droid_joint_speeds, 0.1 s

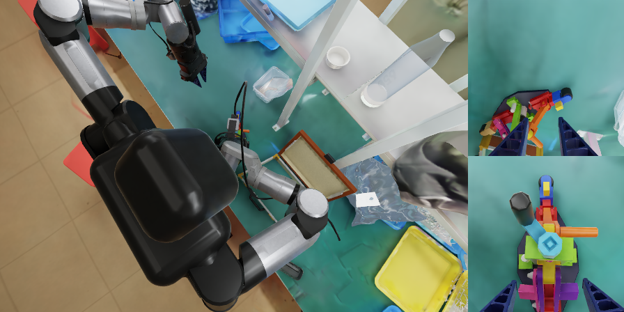R joints -83 -25 86 -121 -36 73 -15, 282 121 156, 39 44 -81, 75 -66 0, 59. L joints -31 111 -38 -112 116 60 -32, 299 371 240, 5 -16 -99, 95 33 0, 28. Camera 118 -109 1044, 13 19 -97, 81 -58 0

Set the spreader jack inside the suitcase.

[-0.03, 0.00, -0.05, 0.02, 0.06, -0.05, 0.00, 0.42, 0.00, 0.00, 0.00, 0.00, 0.00, 0.00, 0.00, 0.72]
